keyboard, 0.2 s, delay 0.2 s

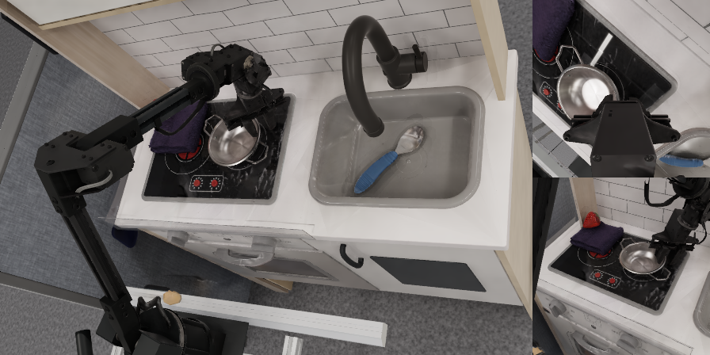R -371 671 453, -29 95 -5, 86 28 43, 23. Camera 764, -43 80 42, 88 47 0

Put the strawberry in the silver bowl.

> a17 r8 w8 i3 q7 z32
